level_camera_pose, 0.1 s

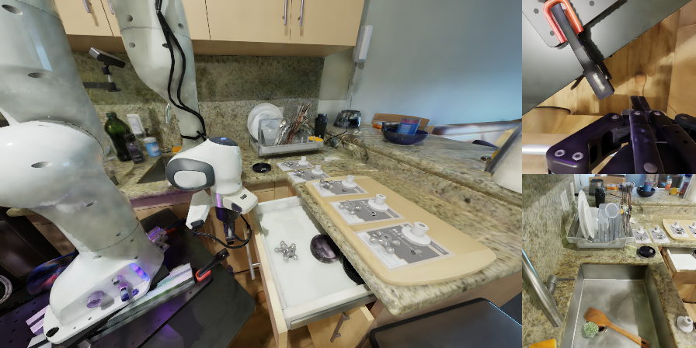R -114 442 367, -6 100 -2, -24 1 97, 0. Camera 534, -1 46 89, 100 2 0
R472611342494600498476501597000

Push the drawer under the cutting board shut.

R476612343495600498477500597000
